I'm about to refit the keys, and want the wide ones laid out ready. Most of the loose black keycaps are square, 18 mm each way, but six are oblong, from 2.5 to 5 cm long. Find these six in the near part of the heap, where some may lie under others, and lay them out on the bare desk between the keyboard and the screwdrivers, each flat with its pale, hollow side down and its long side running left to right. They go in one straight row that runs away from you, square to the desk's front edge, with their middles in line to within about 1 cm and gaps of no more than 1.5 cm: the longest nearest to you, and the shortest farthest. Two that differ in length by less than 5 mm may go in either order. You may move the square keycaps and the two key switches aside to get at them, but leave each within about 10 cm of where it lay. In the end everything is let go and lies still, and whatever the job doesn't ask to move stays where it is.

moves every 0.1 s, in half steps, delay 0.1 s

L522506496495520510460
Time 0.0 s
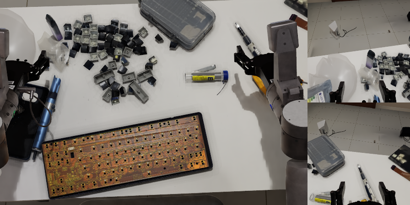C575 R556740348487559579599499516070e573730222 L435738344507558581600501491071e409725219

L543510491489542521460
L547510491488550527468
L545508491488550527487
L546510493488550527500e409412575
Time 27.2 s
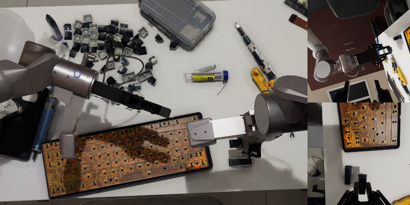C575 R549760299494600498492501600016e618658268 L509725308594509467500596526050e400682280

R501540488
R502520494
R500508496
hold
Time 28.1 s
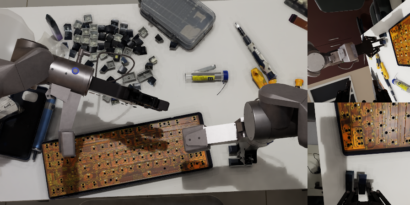C575 R549767298498600497493503600016e615661272 L506730313593528477477595522043e396677278

R500514498 L487528537496478550500
R500514498 L489526539496476550500
R500508498500500500514 L489528537496478550500
R500504498500500500505 L491528537496478552500
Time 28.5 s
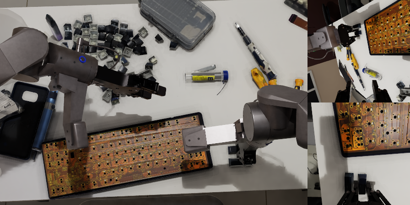C575 R549769298497600497493503600017e615662273 L503737321579560491440580509043e394669279

R502496502 L491530537498478552500
R500488506 L493530537498478552500
R500472506 L493532539496478552500
R500462504 L493532541496478552500
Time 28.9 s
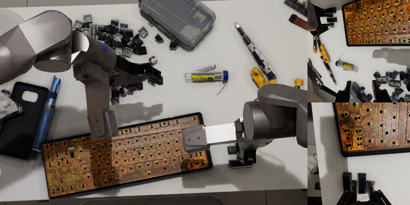C575 R549767298498600497493503600021e615661272 L500744329552586499414551493043e403660286

R514444505 L491532543496476552500
R529430506 L493534541496476552500
R551442510 L495532538495480546500e605504533
R567460511 L496532534497482540500e602512523
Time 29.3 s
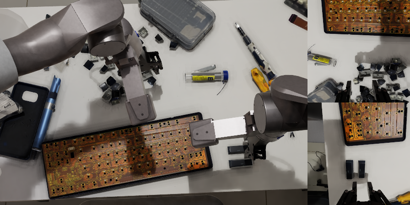C575 R553757298498600496492504600021e619656267 L497751337516599501404516476043e421656294

R561476508 L500534522498488524500
R545482507 L503532508499494512500
R522490504e512510473 L498522502
R508496501e507512487 L502510498
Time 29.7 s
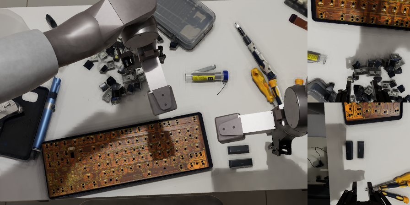C575 R563752300498600497492503600021e624655257 L496757341500600500405500469043e434658297

hold
hold
hold
hold
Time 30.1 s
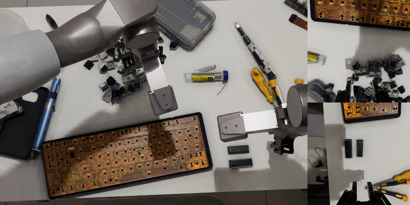C575 R564752300497600497493503600021e625656256 L496757340500600500405500468043e434659297

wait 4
L500514500500498500500
L500526500500494500500
L500530498500494500500
L500516498
L500512500
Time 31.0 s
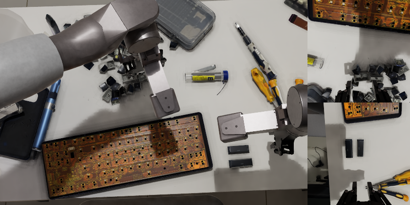C575 R564752300497600497493503600021e625656255 L497761340500600500406500465043e435661297

L500514502
L500518500
L500516498
L500510500e506496502
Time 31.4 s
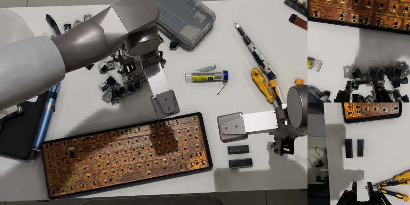C575 R564752300497600497493503600021e625656255 L496764340500600500406500465043e436663297

L500510500e508496501
L498508504
L500504504
hold
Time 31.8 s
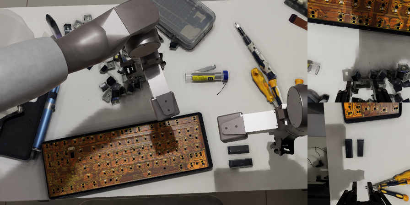C575 R564752300497600497493503600021e625656255 L497766340500600500406500465043e437663297

L500502500500500500485
L500502500500500500485
L500502500500500498490
L500502500500500498494
